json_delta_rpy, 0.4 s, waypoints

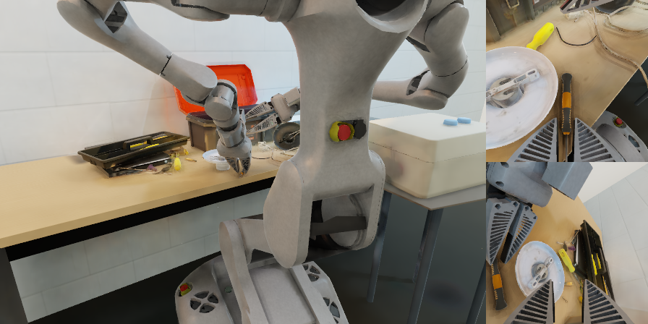R 513 -31 153, 22 87 -44, 54 27 80, 38. L 435 19 24, 50 -35 -79, -57 -82 0, 19. Camera -496 372 406, 88 -34 -34, -36 -93 0

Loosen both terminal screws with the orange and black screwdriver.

{"right": {"position": {"x": 0.1, "y": 0.0, "z": 0.2}, "rotation": {"roll": 0.0, "pitch": 0.0, "yaw": -0.1}, "grip": 0.31}, "left": {"position": {"x": 2.6, "y": -3.8, "z": -8.2}, "rotation": {"roll": -0.1, "pitch": 0.3, "yaw": 0.0}}}
